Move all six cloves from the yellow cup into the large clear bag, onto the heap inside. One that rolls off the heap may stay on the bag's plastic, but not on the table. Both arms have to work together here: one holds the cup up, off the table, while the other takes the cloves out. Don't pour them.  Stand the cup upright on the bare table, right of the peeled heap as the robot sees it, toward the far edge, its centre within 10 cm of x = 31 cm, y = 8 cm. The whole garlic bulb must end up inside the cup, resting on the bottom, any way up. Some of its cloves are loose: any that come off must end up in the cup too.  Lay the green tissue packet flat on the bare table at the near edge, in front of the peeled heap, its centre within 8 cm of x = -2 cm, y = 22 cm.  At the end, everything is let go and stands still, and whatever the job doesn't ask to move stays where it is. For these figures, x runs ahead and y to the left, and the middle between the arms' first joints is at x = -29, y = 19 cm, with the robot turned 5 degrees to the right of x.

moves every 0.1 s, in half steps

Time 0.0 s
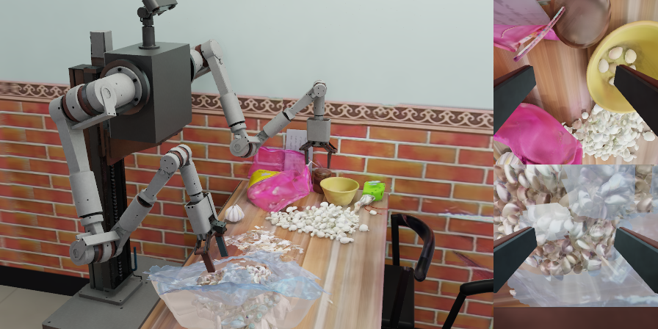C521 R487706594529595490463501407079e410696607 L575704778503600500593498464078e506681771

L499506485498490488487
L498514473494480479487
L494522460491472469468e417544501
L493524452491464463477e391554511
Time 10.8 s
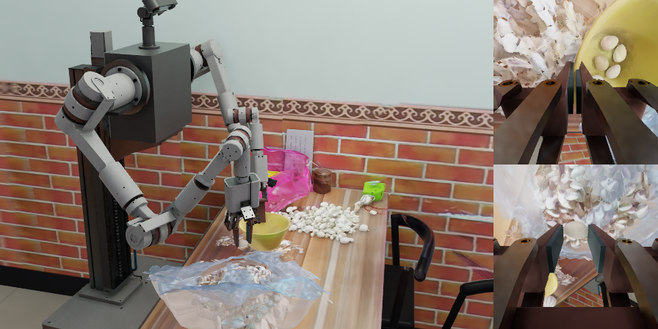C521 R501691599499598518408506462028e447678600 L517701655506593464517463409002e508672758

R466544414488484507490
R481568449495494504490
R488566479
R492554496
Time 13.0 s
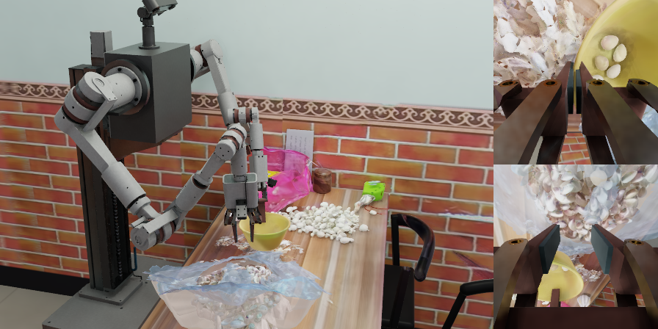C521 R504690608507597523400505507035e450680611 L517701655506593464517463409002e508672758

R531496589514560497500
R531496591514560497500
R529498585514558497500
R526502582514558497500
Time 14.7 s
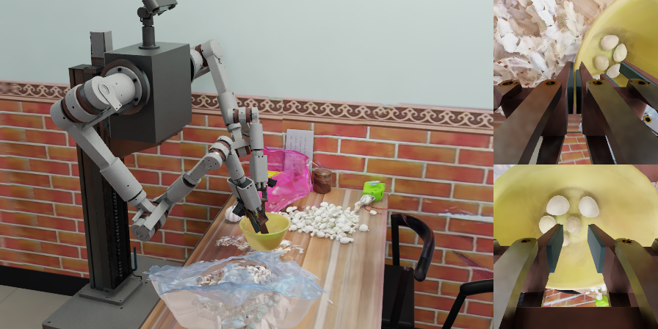C521 R517703640533592523443500582027e438691652 L517701655506593464517463409002e508672758

R514534503
R510536509e476514481
R508534510e476516475
R503522501498498501483
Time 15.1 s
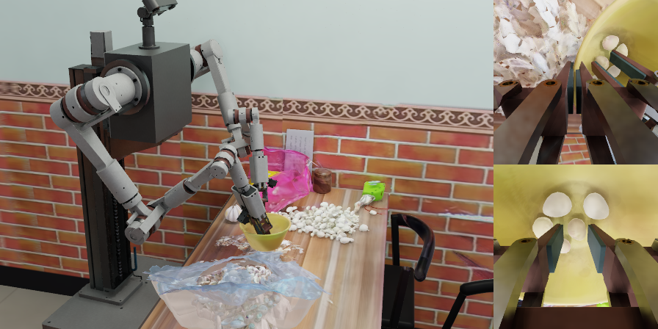C521 R520710641533592523443500582024e434693650 L517701656506593464517464408002e508673758

R500506500500500500483
R500500500500500500490
R500500500500500500492e498504484
R500500500500500500492e496504484
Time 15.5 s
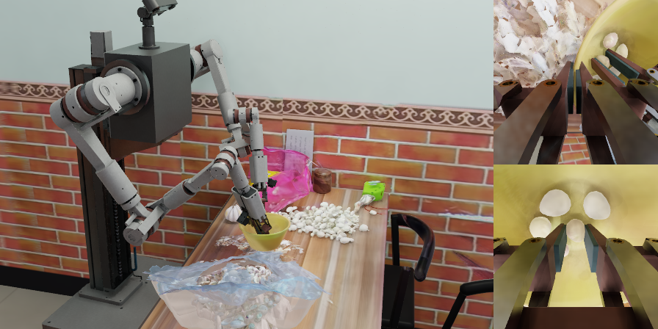C521 R520710641533591523443500582019e433694649 L517701656506593464517464408002e508673758

R499502498500500500492
hold
hold
hold
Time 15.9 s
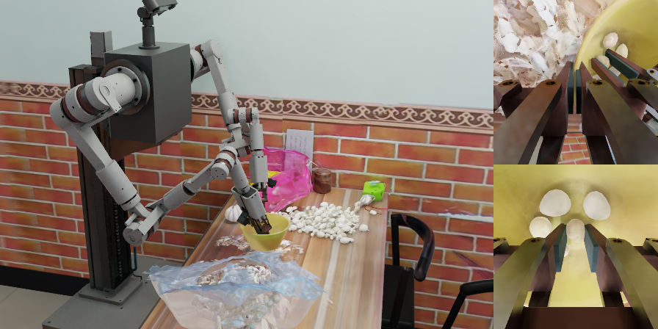C521 R520710641533591523443500582019e434693648 L517701656506593464517464408002e508673758

R494472496
R491442493
R487416481498494501490
R477400472496490501490e568468436
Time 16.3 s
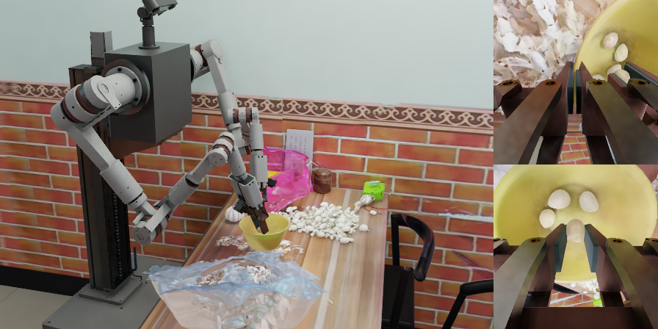C521 R516697639531592524441499580019e441690642 L517701656506593464517463408002e508672758

R469422445491466503490e559466401
R460456421484442508490
R450482399485442510490
R440496390486446507490
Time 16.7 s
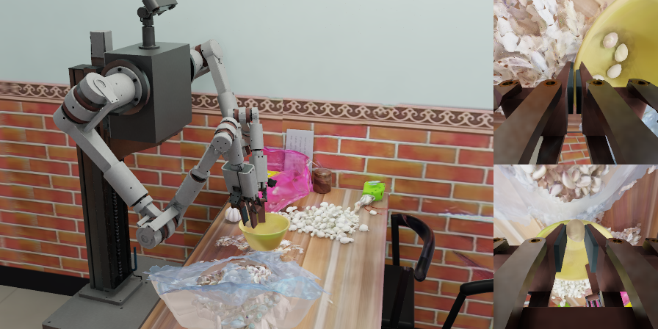C521 R506689622516596524413502550019e448684619 L517701656506593464517463408002e508672758

R435504381484450508490
R433510384485450510490
R436518390486448509490
R438524391486448509490
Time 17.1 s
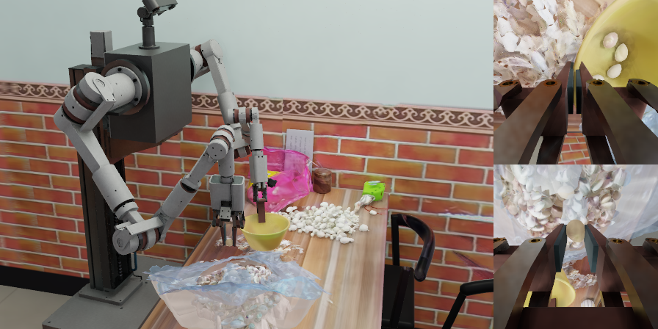C521 R492692599500599517400499509019e440681596 L517701656506593464517463408002e508672758

R457550424490472508490
R477576460495492504490
R486570486
R490558497e466524519
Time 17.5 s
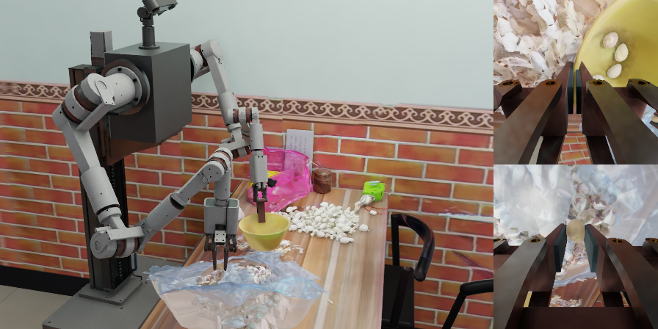C521 R487705591496599513400496501019e429684590 L517701656506593464517463408002e508672758

R496532501500500500515e485516516
R499508503502500499515
R500500500500500500511
hold
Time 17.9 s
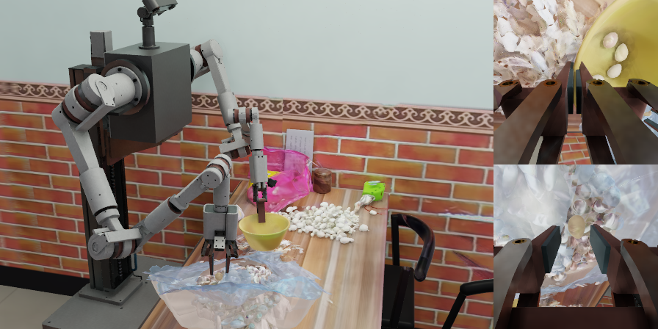C521 R487708591496599513400496501033e427685592 L517701656506593464517463408002e508672758

hold
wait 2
R500472500
R500444500
R519426523498492501500
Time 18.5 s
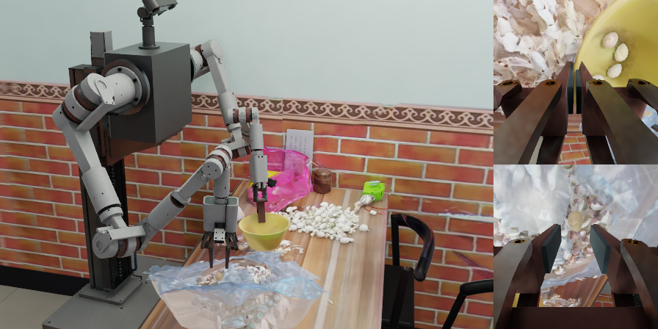C521 R487700592495599513400495500033e432682592 L517701656506593464517463408002e508672758

R536418544495484504500
R555446573491472505500
R572478595489464506500
R572490603489460510500
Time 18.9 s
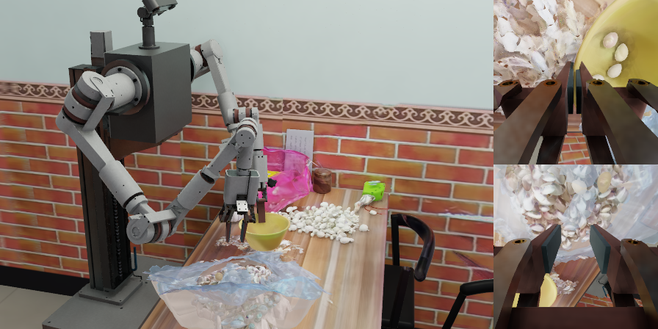C521 R499691608488599505403489479033e451675598 L517701656506593464517463408002e508672758

R572490603489462510500
R573496605487460511500
R571502604487456511500
R553526580488464509500
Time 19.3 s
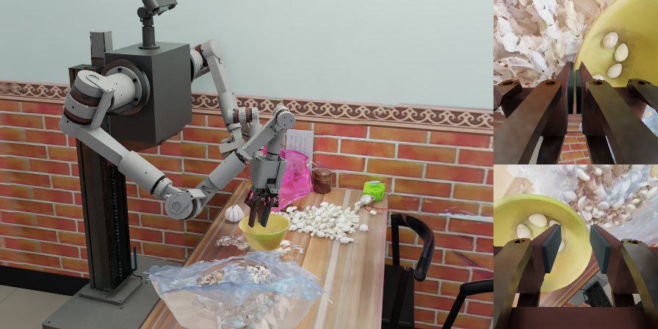C521 R512690627481598493413480455033e466667610 L517701656506593464517463408002e508672758

R537550561490470508500e520500559
R515554529495484504500e496518540
R496550508
R495528498
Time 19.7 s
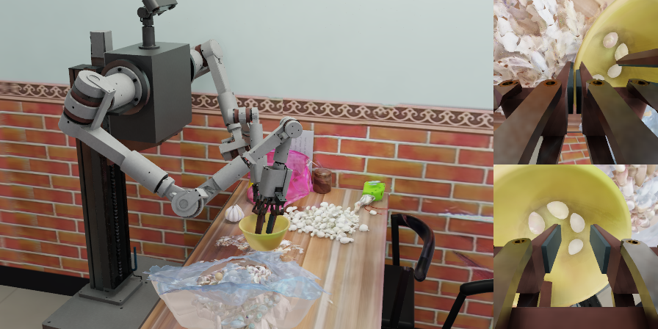C521 R517701635479597486421475445033e467670618 L517701656506593464517463408002e508672758

R497506499
hold
hold
R499516496
R496534495
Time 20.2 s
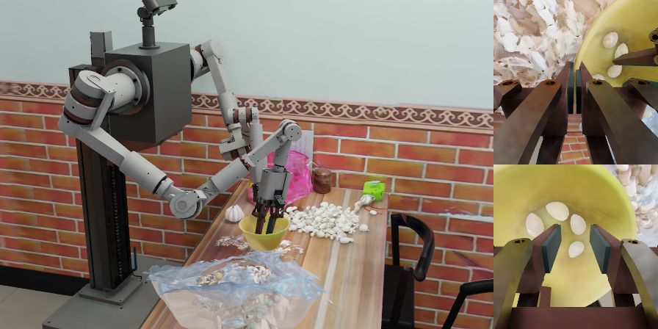C521 R517704635480597486421476444033e465671618 L517701656506593464517463408002e508672758

R492538495
R492536495
R495518498500500500478
R497506497499502503478
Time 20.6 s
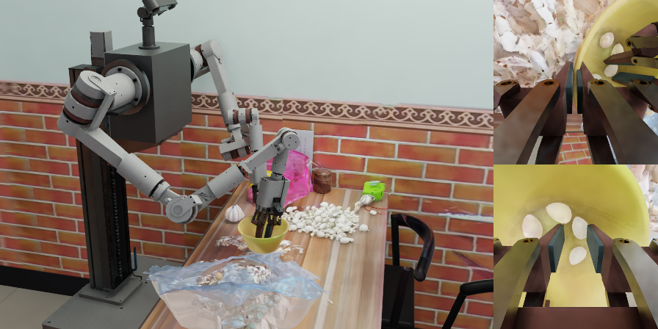C521 R516709635480597487421476443019e463674618 L516702655506593464516464408003e508673758

R499502496498502501485
Re496504508
hold
hold
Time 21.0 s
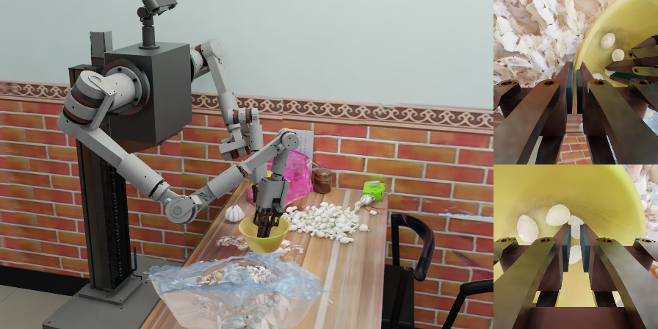C521 R516709634480597486421475444010e462674618 L516702655506593464517464408003e508673758

hold
hold
R503488501500500500523
R506472504500500500523
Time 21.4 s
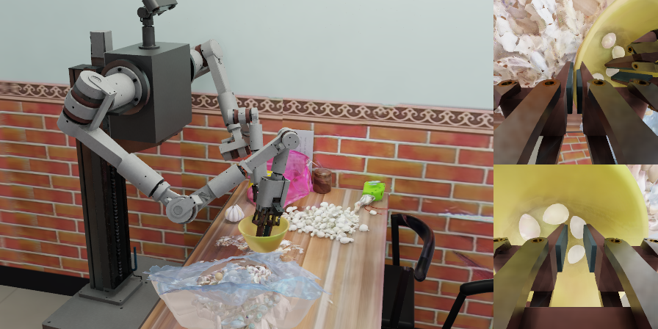C521 R516709634479597486421475444018e463674618 L516701655506593464516463408003e508673758

R510462505500500500515
R510460505
R506476504
R503494501
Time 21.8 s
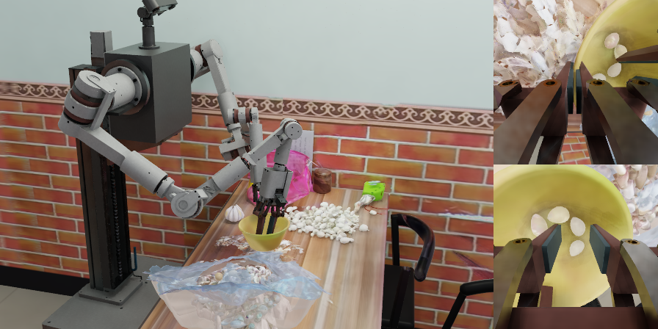C521 R518702634480597486420475445032e467670619 L516701656506593464516463408002e508672758

hold
hold
R501474504500504500500
R501448508501506502500
R502458510499532503500
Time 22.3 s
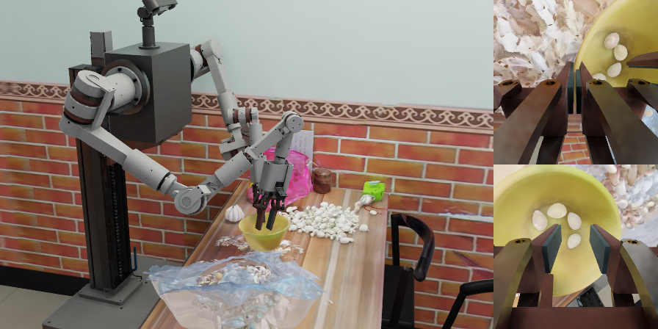C521 R517697635478597486419474447032e469667619 L516701656506593464516463408002e508672758

R498474511498558505500
R493486515499564509500
R493492515499566509500
R490510514498554507500e494510536
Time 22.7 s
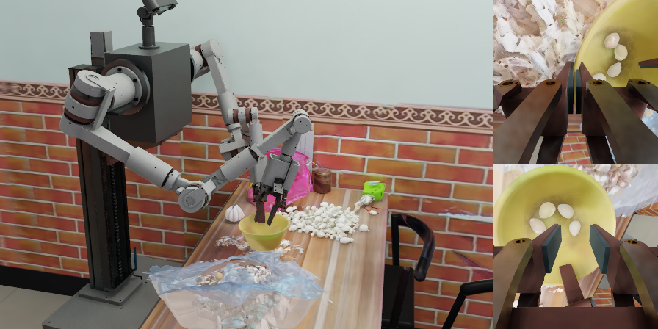C521 R516693638469595498405469496032e471666626 L516701656506593464516463408002e508672758

R488526513500540504500e485522533
R487542511501520502500
R489552504
R492530501
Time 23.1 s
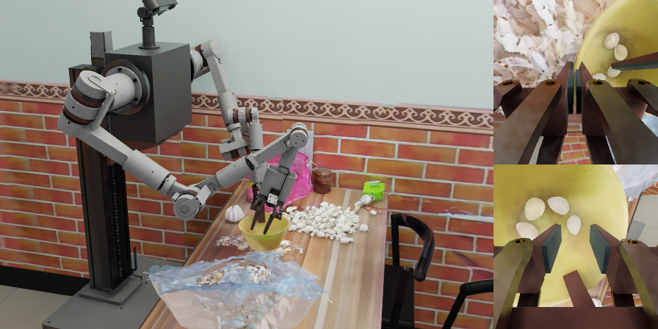C521 R513701640467594503406466508032e468670630 L516701656506593464516463408002e508672758

R496508500
R500500500
hold
R497518499
R493534498
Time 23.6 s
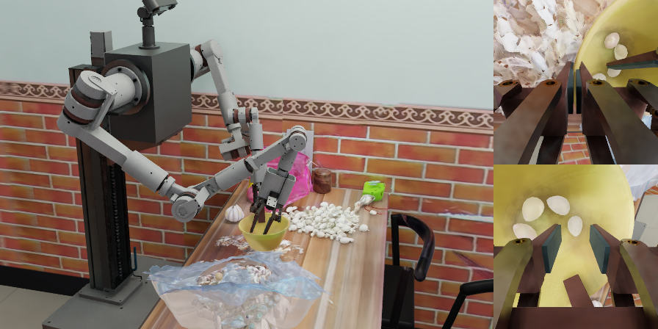C521 R513704640467594503406467508032e466672631 L516701656506593464516463408002e508672758

R489536498
R487534500
R494520500500500500478
R497506499500500500478
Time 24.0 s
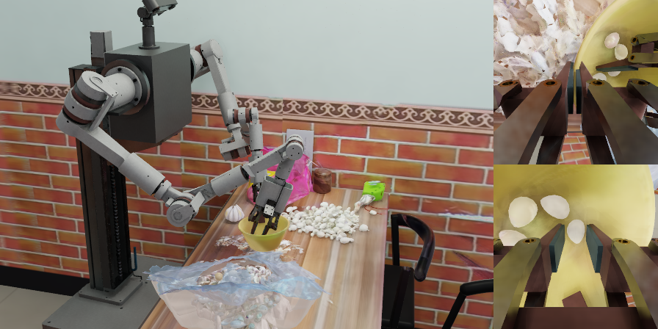C521 R512709640467594503406467508022e463675631 L516701656506593464516464408002e508672758

R498500501500500500486
R500500500500500500491
R500500500500500500492
R500500500500500500492
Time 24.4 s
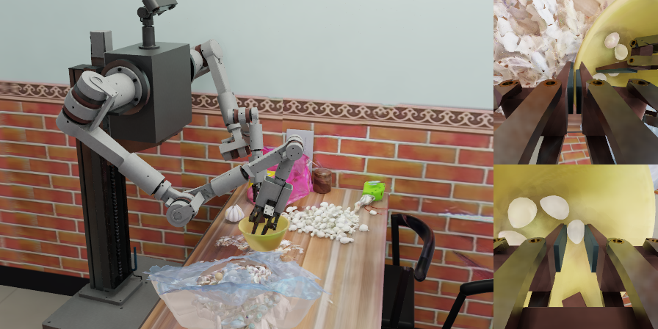C521 R511709640467594503406467508020e463675631 L516701656506593464516464408002e508672758

R506472498
R510444498
R511416490499496498490
R507398478501492497490
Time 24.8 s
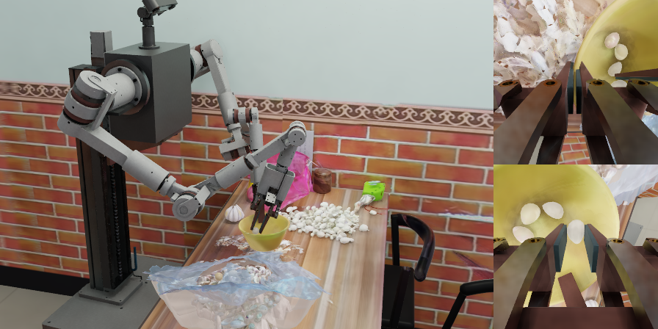C521 R512696638467594502406467506020e467671627 L516701656506593464516464408002e508672758

R478428440505474490490
R450464405506456483490
R438492391505456483490
R434508390503460486490
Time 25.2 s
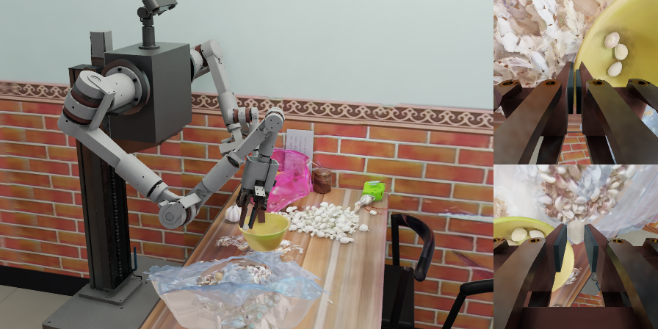C521 R504688622476597499405477478020e463671613 L516701656506593464516464408002e508672758

R434522392503460486490
R436528396505458485490
R454552427502476493490
R471574457499494498490
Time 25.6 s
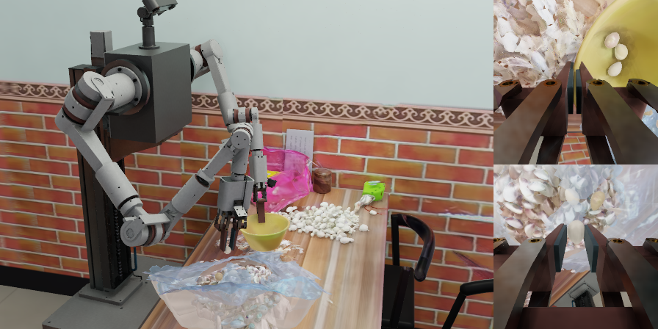C521 R491697601486599496413486452020e443679595 L516701656506593464516464408002e508672758

R486568484
R492556495
R496530500501500502515
R498508501500498500515
